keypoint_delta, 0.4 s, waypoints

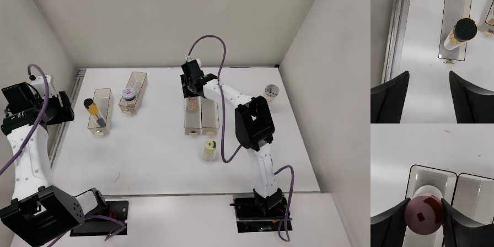R 38 752 637, -10 72 68, 99 -3 16, 48. L -441 619 420, -16 65 74, 98 0 21, 64. Camera 849, 1 85 52, 100 -1 0

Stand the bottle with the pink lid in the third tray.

R502506498509484514473487509 L500500500504500501496500499
